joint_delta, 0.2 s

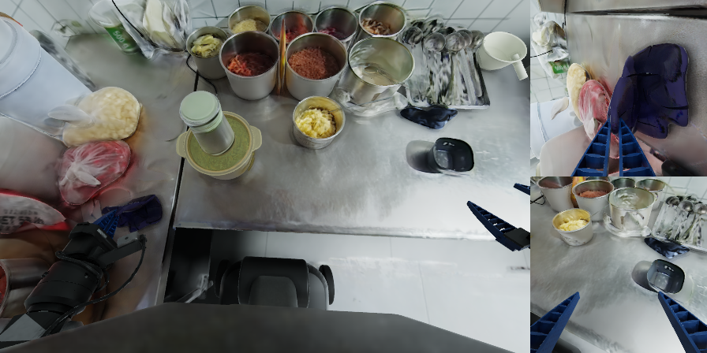R joints 35 -29 -53 -123 85 -72 37, 238 -421 211, 74 29 -61, 38 -93 1, 101. L joints 60 34 8 -122 -173 -1 -33, 182 448 87, 81 16 -56, -55 -11 -83, 9. Camera 140 11 613, 30 6 -95, 5 -100 -4

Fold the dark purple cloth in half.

L503485488524491526509491
